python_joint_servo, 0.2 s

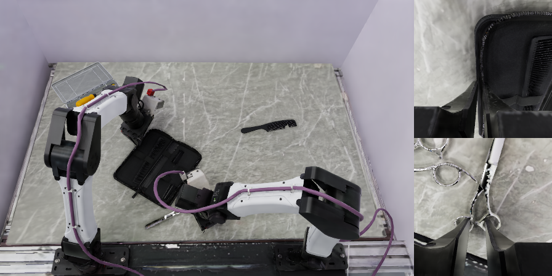R joints 73 98 53 -29 15 41, 114 -12 16, 32 17 -93, 49 -87 1, 19. L joints -13 119 84 -45 7 18, 381 208 19, 14 -16 -98, -52 -85 7, 7. Camera -167 25 960, 51 -4 -86, -2 -100 4
right.servo_j([1.267, 1.712, 0.924, -0.509, 0.256, 0.707])
right.gripper.move(0.019)
left.servo_j([-0.220, 2.080, 1.459, -0.781, 0.119, 0.309])
left.gripper.move(0.007)

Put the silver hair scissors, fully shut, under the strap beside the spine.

right.servo_j([1.264, 1.654, 0.901, -0.511, 0.258, 0.703])
right.gripper.move(0.000)
left.servo_j([-0.215, 2.081, 1.443, -0.771, 0.109, 0.306])
left.gripper.move(0.000)
